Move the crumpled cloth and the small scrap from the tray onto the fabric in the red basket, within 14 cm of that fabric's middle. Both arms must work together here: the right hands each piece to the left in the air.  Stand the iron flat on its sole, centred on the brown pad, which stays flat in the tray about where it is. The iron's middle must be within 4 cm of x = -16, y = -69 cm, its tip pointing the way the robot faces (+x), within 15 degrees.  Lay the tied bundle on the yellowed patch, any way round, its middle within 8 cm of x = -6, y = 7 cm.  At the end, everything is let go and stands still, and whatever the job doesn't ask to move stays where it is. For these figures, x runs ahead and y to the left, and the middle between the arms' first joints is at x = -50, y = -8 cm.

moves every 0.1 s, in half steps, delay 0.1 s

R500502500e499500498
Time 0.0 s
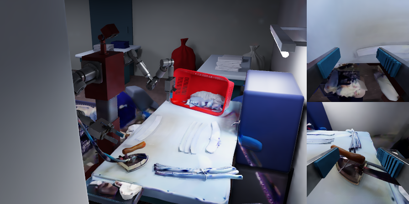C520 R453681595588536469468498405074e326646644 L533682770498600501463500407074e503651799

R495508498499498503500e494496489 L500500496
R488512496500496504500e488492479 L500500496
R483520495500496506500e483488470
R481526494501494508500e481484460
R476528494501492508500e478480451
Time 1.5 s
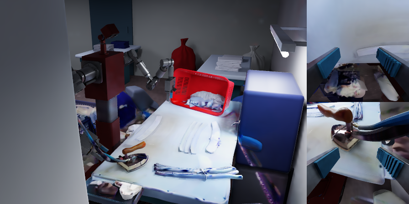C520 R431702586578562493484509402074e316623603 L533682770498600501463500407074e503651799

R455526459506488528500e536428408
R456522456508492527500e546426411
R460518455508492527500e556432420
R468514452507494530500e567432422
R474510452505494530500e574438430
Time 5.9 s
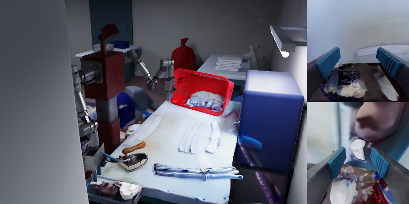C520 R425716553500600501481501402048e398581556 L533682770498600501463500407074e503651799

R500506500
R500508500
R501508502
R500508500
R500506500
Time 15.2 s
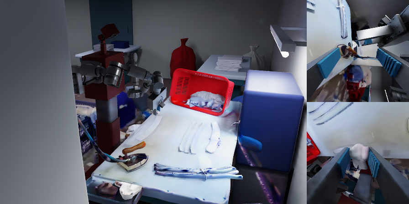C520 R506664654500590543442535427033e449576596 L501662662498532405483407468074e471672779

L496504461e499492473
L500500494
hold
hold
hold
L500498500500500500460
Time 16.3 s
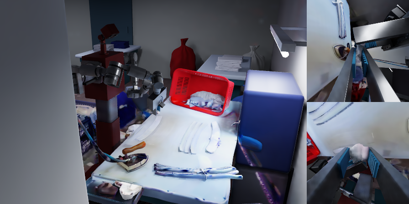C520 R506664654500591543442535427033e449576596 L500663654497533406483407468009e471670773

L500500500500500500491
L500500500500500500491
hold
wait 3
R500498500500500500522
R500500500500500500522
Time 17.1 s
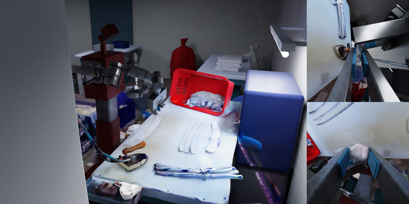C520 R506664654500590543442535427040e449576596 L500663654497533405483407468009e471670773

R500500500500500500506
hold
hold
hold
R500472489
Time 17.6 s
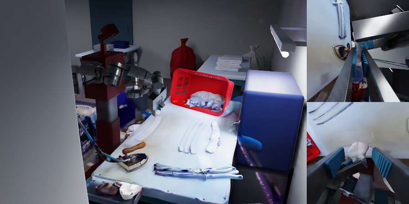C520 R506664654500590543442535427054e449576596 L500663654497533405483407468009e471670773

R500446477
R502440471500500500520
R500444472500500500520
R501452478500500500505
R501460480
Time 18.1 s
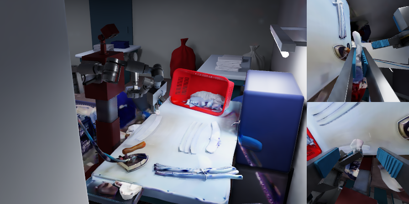C520 R505652647499591542442534426073e446571595 L500663654497533405483407468009e471670773

R500478489e491480505
R499494498e496486506
hold
hold
hold
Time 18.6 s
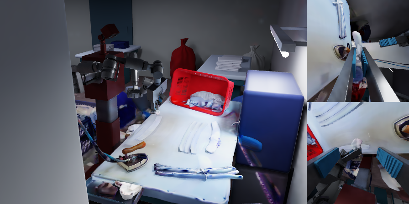C520 R505647645500591542441534426073e445568595 L500663654497533405483407468009e471670773

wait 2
L514506503502496499492e500500500
L554526514507488495492e504500505
L605548532513476489492e510500511
L653566557520464484492e517498517
L693580589525456480492e521498522
L719584626530450476492e525496527
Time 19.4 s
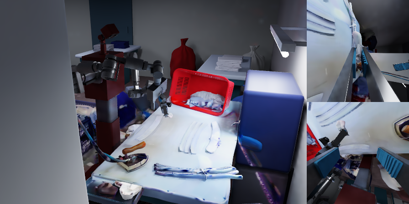C520 R505647645500591542441534426073e445568595 L527675664521542412483413454009e474670776

L735578669533446475492e528494530
L737570711539444473492e531492531
L725554747543442471492e532490535
L704534777545444473492e531488538
L673514796546446475492e530486536
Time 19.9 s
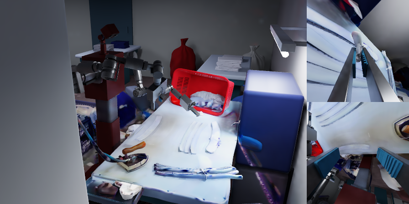C520 R505647645500591542441534426073e445568595 L589694719570555455497439421009e481668784

L638498805547448476492e528486536
L602486799546452481492e526484535
L568478784544456486492e525484533
L538474761541462491492e524482532
L517472730537468495492e520484527
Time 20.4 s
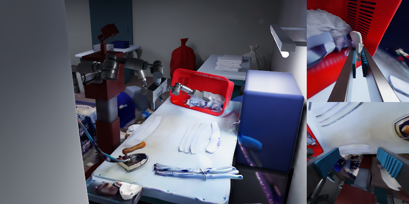C520 R505647645500591542441534426073e445568595 L619692798587547515529476407009e489664794

L500476698531472497492e517484524
L491480661525478499492e514486520
L488484624520484501492e513488517
L489490587513488501492e509490512
L492494548507492502492e505494507
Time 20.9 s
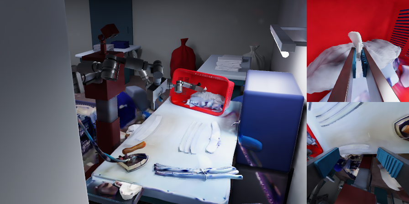C520 R505647645500591542441534426073e445568595 L619687841582539543548497412009e493660799

L497498516e501498502
hold
hold
hold
hold
L500500500500500500540
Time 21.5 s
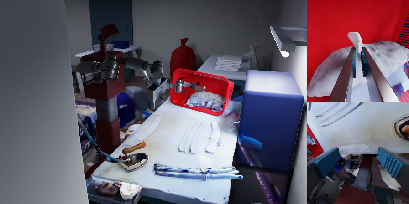C520 R505647645500591542441534426073e445568595 L618686847580538547551501414009e493659800

L500500500500500500540
L500500500500500500540
L500500500500500500526
L500500500500500500511
hold
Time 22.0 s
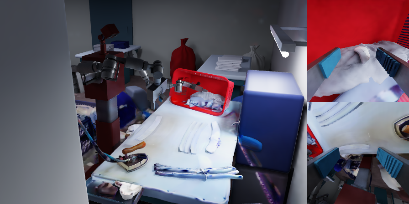C520 R505647645500591542441534426073e445568595 L618686847580538547551501414072e493659800

hold
hold
hold
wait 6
L500500494497500499500e497502499
L502498476493502498500e497504497
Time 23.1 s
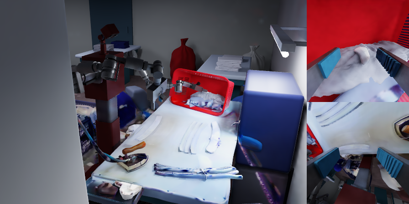C520 R505647645500591542441534426073e445568595 L618686847580538547551500414073e493660800

L503498450486502497500e495506491
L503502422477504496500e493508486
L503504392471508498500e491510482
L499506364465510498500e490510478
L492508334458514501500e487512475
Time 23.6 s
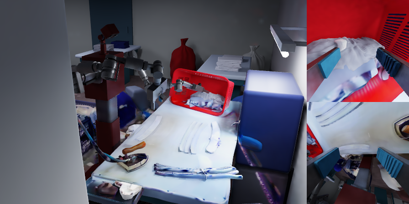C520 R505647645500591542441534426073e445568595 L619686831582542537547485413073e492661797

L479510303453520507500e485512471
L462510275448526510500e483512470
L439506254446532516500e479514467
L411496236447538519500e479512465
L382482230448544521500e477512466
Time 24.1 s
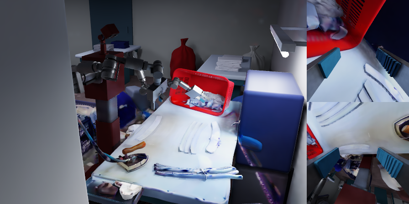C520 R505647645500591542441534426074e445568595 L608687768581558491531445422073e487665788

L351468235450550525500e477510466
L323452252455556527500e479508465
L301438277460558525500e479506467
L290428313466558523500e478506470
L290422351470556522500e481504471
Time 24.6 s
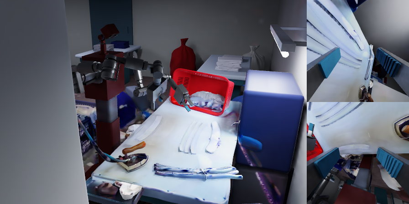C520 R505647645500591542441534426073e445568595 L562674701546557432512420441073e481667780

L299424389475552518500e482504475
L322432421481548511500e484502478
L354442449484540510500e487500481
L394456473489528506500e491500486
L439476486494516502500e493502494
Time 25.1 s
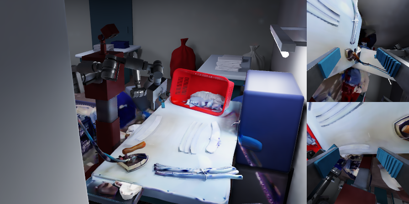C520 R505647645500591542441534426074e445568595 L515656677504545411501411455073e477668774

L477492496e497500499
L496500500
hold
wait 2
R507518474498510501500e497506486
R520566399496540506500e489526457
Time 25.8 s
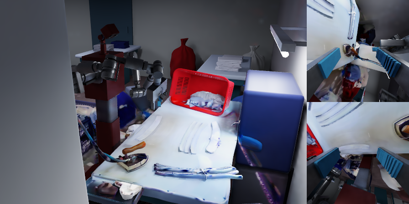C520 R506648644500591542440534427074e444569594 L510654676499544410499410456073e476668773

R517628302488574515500e477548425
R483676223482596521500e464566407
R476610325488556515500e476542445
R435616313485560516500e467544444
R367672214473592525500e439562420
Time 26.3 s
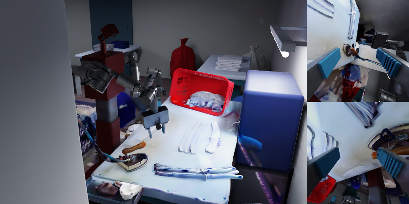C520 R504680594510596527405518474074e438580578 L510654676499544410499410456073e476668773

R395610313481556518500e458540449
R380584348482546515500e458530460
R340596314475560518500e447536454
R364568362480542516500e458526467
R451522454493514505500e485510488
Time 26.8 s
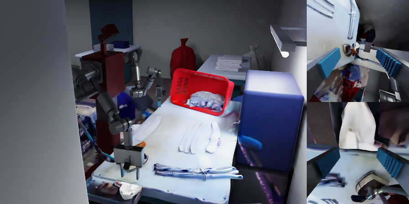C520 R468710541501600502405500530074e425590564 L510654676499544410499410456073e476668773

R491504493
hold
hold
hold
R503518497500498500500e510518503
R504552494500496500500e517550505
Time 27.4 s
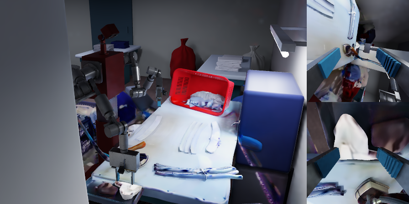C520 R464711538500600500406500533074e423591563 L510654676499544410499410456073e476668773

R501560497e517556505
R498530501e508528504
R500506500
hold
hold
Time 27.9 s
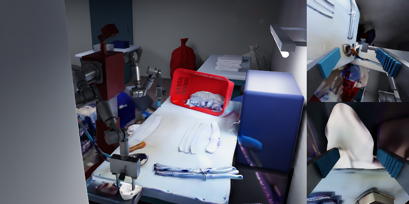C520 R465720537500600500405500532074e426599564 L510654676499544410499410456073e476668773

hold
hold
hold
R500504500
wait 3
R500512500500498500460
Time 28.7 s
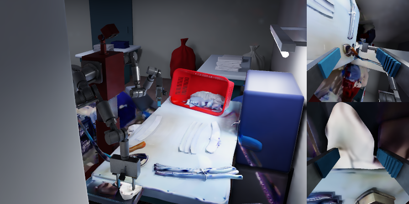C520 R465720537500600500405500532074e426600564 L510654676499544410499410456073e476668773

R500516500501498502460
R498508501501500502460
R501502502500502500460
R500500500500502500460
R499500498499502498460
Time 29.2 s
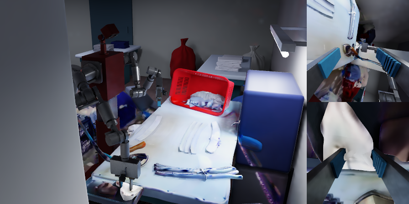C520 R465722537499600500405499530045e427602564 L510654676499544410499410456073e476668773

hold
hold
hold
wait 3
R500498500
R498496501
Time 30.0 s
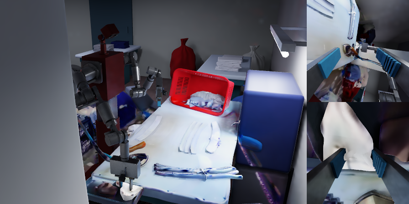C520 R465722537500600500405500530045e426601564 L510654676499544410499410456073e476668773

hold
hold
hold
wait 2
R500452500500500500505
R500406500
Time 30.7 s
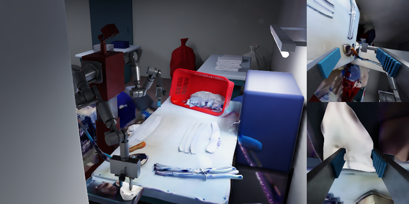C520 R465720538500600501405500531045e426599564 L510654676499544410499410456073e476668773

R501390497
R501390497
R501438497
R501484497
hold
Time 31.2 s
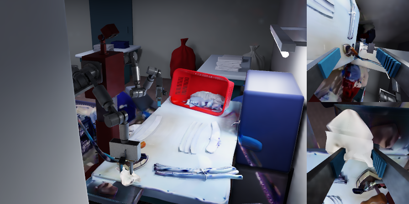C520 R466698537501600500405501531045e421583563 L510654676499544410499410456073e476668773

hold
hold
hold
hold
hold
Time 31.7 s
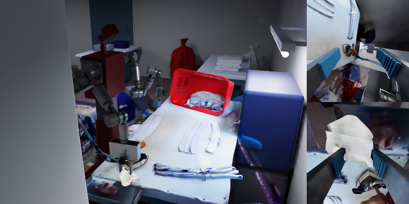C520 R466698537501600500405501531045e421582563 L510654676499544410499410456073e476668773

R507498508502496499500e503500501
R527494526503486497500e511498507
R554488553504472494500e523494515
R577480581508458493500e532492522
R589470604511448490500e539490530
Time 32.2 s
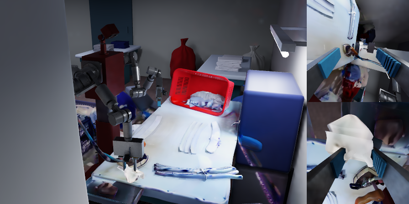C520 R472696545503600503401502515045e424582566 L510654676499544410499410456073e476668773

R596464627512440487500e544486537
R599458647512434485500e548484544
R592454664512428485500e548484550
R579448675513424483500e548484555
R565444683515422482500e542480557
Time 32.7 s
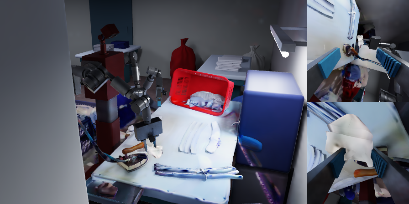C520 R498685583509598519412517455045e436578577 L510654676499544410499410456073e476668773

R549444685513424483500e541482559
R532446680511426483500e535482562
R515448669511430483500e530484559
R504454654511436483500e524484555
R493460632510444486500e521486550
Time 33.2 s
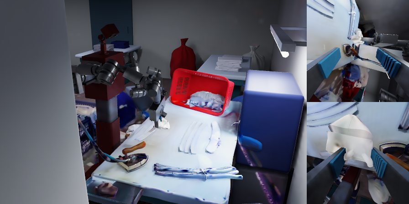C520 R508671631506593536467535413045e446574592 L510654676499544410499410456073e476668773

R488468607508456488500e515490541
R488478577505468492500e511494530
R492486543503482497500e507498519
R498494518502494499500e503500508
R501500504500498500505
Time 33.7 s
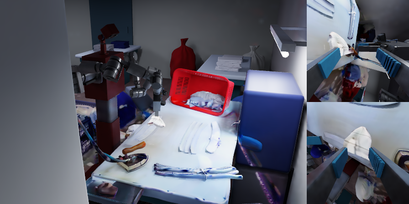C520 R505664653500591543498543410041e449571601 L510654676499544410499410456073e476668773

hold
R498500501500500500505
hold
R500500500500500500505
hold
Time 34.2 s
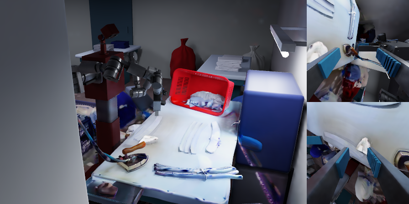C520 R505664653500591542499542409034e449571601 L510654676499544410499410456073e476668773

R500500500500500500505
hold
R500500500500500500505
hold
R500500500500500500505
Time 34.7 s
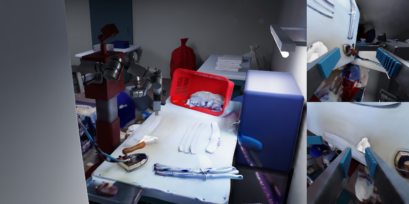C520 R505664653500591542499542409026e449571601 L510654676499544410499410456073e476668773

hold
R500500500500500500505
hold
R500498500500500500505
hold
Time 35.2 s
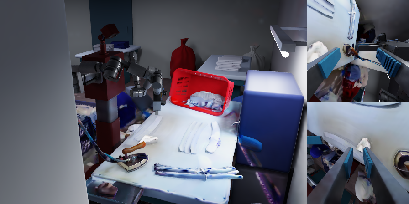C520 R505664653500591542499542409020e449571601 L510654676499544410499410456073e476668773

R500500500500500500505
hold
R500500500502500499505
hold
R500500500500500500505
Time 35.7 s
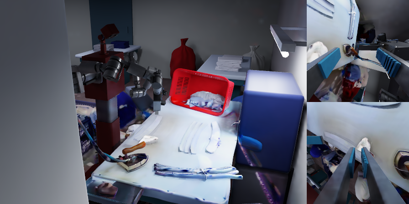C520 R505664653500591543499543409011e449571601 L510654676499544410499410456073e476668773

hold
R500500500500500500505
hold
R500500500500500500505
hold
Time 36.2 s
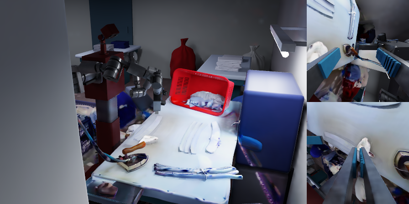C520 R505664653500591543499543409004e449571601 L510654676499544410499410456073e476668773

R500500500500500500505
hold
R500500500500500500505
hold
R500500500500500500540
R500500500500500500540
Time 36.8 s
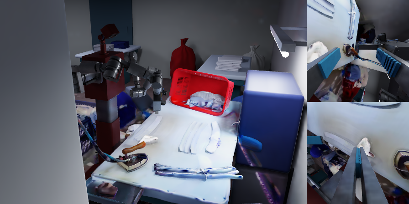C520 R505664653500591543499543409011e449571601 L510654676499544410499410456073e476668773

R500500500500500500540
R500500500500500500534
R500500500500500500518
hold
hold
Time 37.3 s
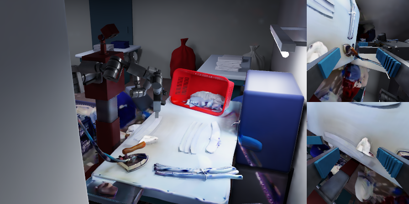C520 R505664653500591543499543409073e449571601 L510654676499544410499410456073e476668773

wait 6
R498506501498502501500e501502502
R494518500495504504500e504506505
R485534501490504508500e510512511
R479550501484508510500e514518516
R475560501483510511500e516524520
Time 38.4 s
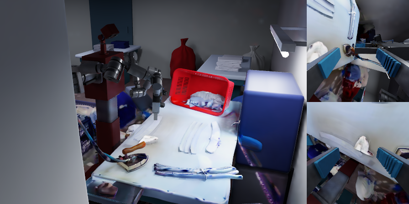C520 R503669653498593537493537407073e451573603 L510654676499544410499410456073e476668773

R472566504481510511500e519528523
R470572505478512510500e521532528
R470572507477512508500e520534531
R474570510477512506500e519538534
R477568513479512501500e519538534
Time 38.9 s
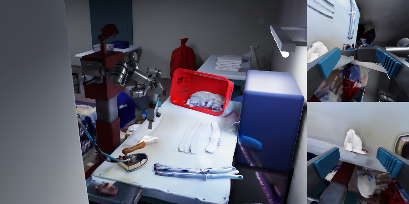C520 R496688654492598518479516404073e455581609 L510654676499544410499410456073e476668773

R479562518482510498500e514534531
R482556521484510497500e512534534
R486550524488510496500e512532532
R488542526489508493500e508530527
R490534525492506495500e507526525
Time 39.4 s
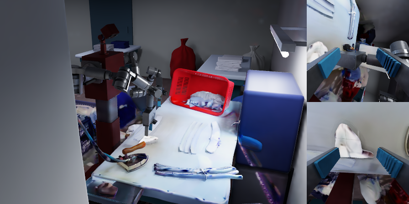C520 R492703659496600503467502405073e459590618 L510654676499544410499410456073e476668773

R494526524496504495500e505520519
R496518518498504494500e503514514
R498510511e501508508
R500504504e501504504
hold
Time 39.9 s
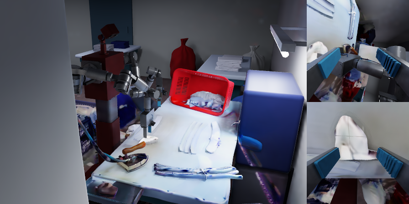C520 R490709663500600500464500407073e460595622 L510654676499544410499410456073e476668773

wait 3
R501520502500496500500e502516506
R505554502500490500500e502546512
R503558503500488500500e502550512
R499528503e500524506
R498506501
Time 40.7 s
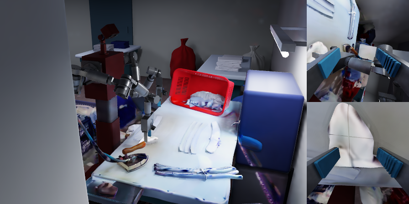C520 R490718664500600501470500405073e460601623 L510654676499544410499410456073e476668773

hold
hold
hold
hold
R500504500
hold
